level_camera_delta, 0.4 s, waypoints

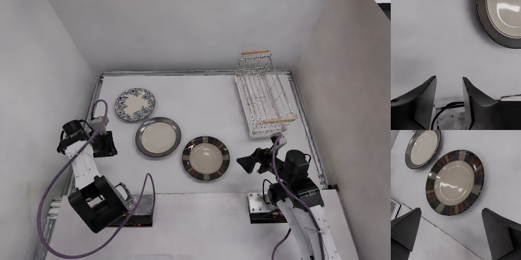R 209 790 312, -61 36 70, 76 52 39, 86. L -356 837 358, 15 87 48, 99 -17 0, 36. Camera 976, 0 87 48, 100 0 0

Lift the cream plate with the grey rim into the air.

L518502517495492456501
